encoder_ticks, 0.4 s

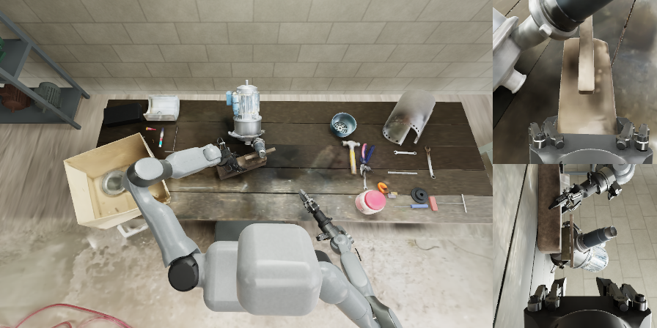R joints 62 -47 -137 110 -65 24 37, 339 -246 119, 82 57 2, -1 -1 100, 46. L joints 136 60 -68 -90 -86 11 16, 521 49 43, 20 -53 -82, -94 -35 0, 76. Camera 66 13 1278, 34 2 -94, 1 -100 -1
2750,1510,492,3295,1309,2316,2465,46,3591,2725,1276,1028,1069,2175,2235,76

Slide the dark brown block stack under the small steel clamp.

2750,1510,492,3295,1309,2316,2465,46,3592,2725,1274,1027,1066,2176,2227,89
